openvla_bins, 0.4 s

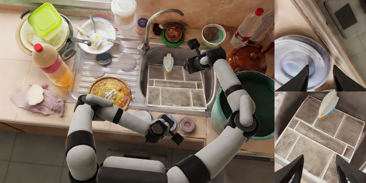R 249 -119 1157, -27 7 96, 91 -30 28, 49. L 122 186 1214, 5 27 96, -65 74 -18, 37. Camera 1225, 0 -33 -94

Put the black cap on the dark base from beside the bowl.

128 128 128 128 128 128 142 128 122 110 128 128 129 109
